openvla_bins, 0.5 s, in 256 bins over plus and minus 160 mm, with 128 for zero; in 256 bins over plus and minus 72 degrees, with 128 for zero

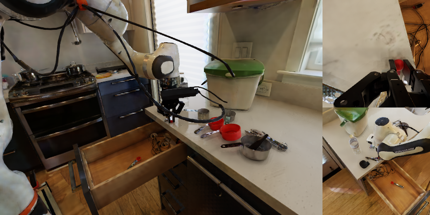R 49 60 764, 7 91 40, -97 15 -17, 18. Camera 386, -8 -91 -41

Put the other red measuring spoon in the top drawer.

137 95 126 130 153 139 0
